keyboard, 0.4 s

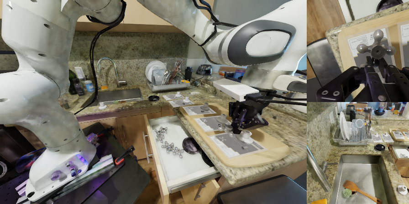R 306 257 261, -3 100 -1, 11 1 99, 15. Camera 534, -1 46 89, 100 2 0

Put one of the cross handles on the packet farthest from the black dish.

> d1 f24 x15
